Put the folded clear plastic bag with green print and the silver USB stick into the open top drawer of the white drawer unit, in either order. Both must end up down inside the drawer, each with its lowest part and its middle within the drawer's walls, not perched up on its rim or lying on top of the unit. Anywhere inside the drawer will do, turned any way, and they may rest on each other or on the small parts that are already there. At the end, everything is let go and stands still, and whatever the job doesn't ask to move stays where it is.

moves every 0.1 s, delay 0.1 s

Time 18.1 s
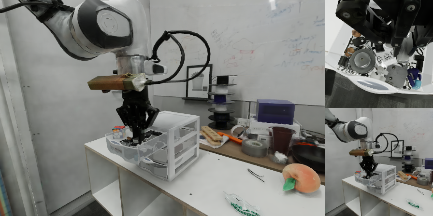C510 R482543351501600499410501544016e408425272

R501513505
R500514505
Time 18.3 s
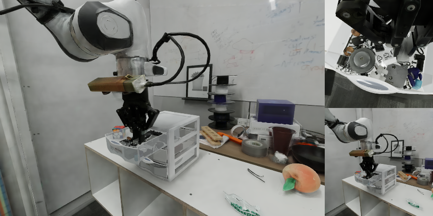C510 R482544351501600499410501544016e408425273

R500513505
R500510505501501501514
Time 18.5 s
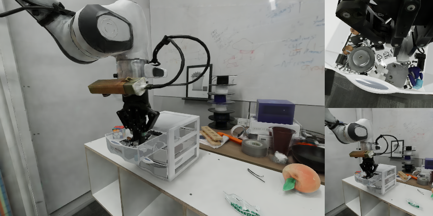C510 R482546351501600499410501544016e409425273

R500507505501501501511
R500505505501501501511
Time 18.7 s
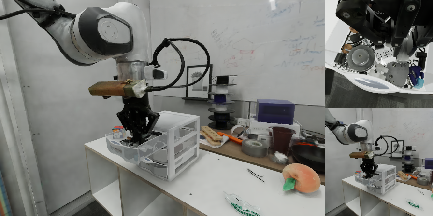C510 R482546351501600499410502544020e409426273

R500504505
R500504505
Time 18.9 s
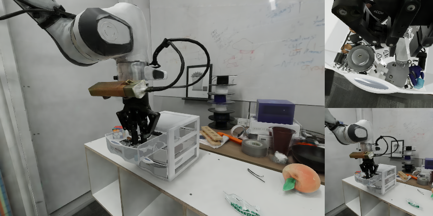C510 R482546351501600499411501545028e409426274

R500504504
R500503504
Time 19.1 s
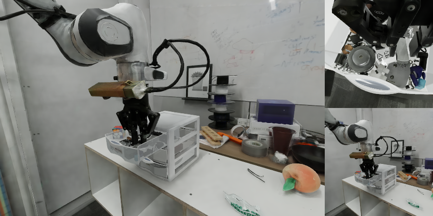C510 R482547351501600500411501545028e409426274

R501502503
R502500502
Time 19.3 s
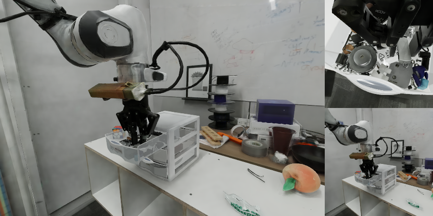C510 R481548352500600500411500545028e409426274

R503499501
R503498501
